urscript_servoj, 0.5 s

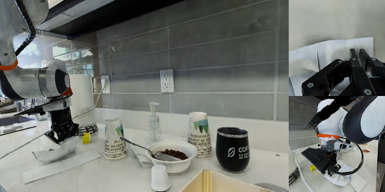R joints 14 15 32 -136 -18 152 136, 382 -349 24, 3 -3 -100, 24 -97 4, 13. Camera -311 -142 275, 72 -69 -9, -70 -72 -6
servoj([0.2371, 0.2662, 0.5654, -2.3808, -0.3099, 2.6457, 2.3660])
rq_move(218)

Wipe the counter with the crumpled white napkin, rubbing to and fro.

servoj([0.2587, 0.2887, 0.5686, -2.3736, -0.3054, 2.6082, 2.3714])
rq_move(244)
